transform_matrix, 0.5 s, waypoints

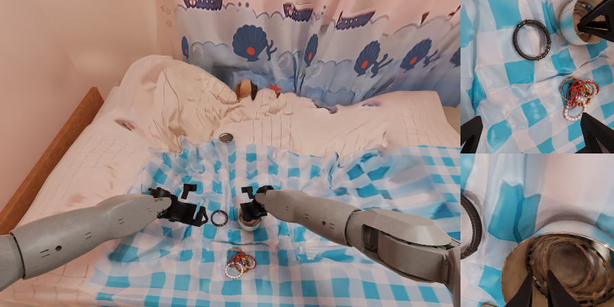R 565 -6 52, 5 32 -94, 29 -91 -30, 13. L 507 188 179, 14 -42 -89, -33 -87 36, 89. Base. Camera 158 61 981, 63 0 -77, 0 -100 0
right matrix: 0.956 0.288 0.052 0.565 0.257 -0.911 0.323 -0.006 0.141 -0.296 -0.945 0.052; gripper: 0.013
left matrix: 0.935 -0.327 0.139 0.507 -0.242 -0.873 -0.425 0.188 0.259 0.363 -0.895 0.179; gripper: 0.089
base: 0.000 0.000 0.000

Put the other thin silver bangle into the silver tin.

right matrix: 0.949 0.312 0.053 0.555 0.275 -0.895 0.352 -0.011 0.157 -0.319 -0.934 0.118; gripper: 0.027
left matrix: 0.935 -0.326 0.138 0.507 -0.241 -0.873 -0.423 0.188 0.259 0.362 -0.895 0.179; gripper: 0.090
